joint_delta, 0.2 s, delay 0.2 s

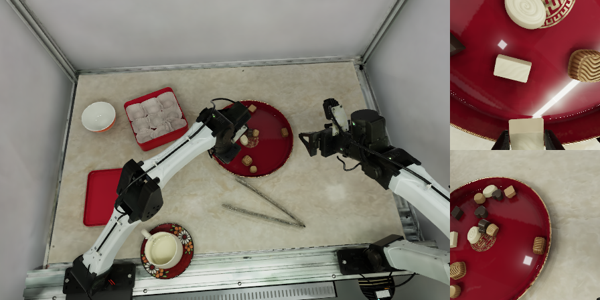R joints 19 74 50 -15 -10 7, 351 -248 183, 66 40 -63, 36 -91 -20, 90. L joints -48 146 137 -74 0 -1, 351 18 58, 8 -8 -99, -72 -69 0, 27. Camera -10 37 927, 40 -2 -92, -6 -100 0

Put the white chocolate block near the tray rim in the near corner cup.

L574410480462471408496
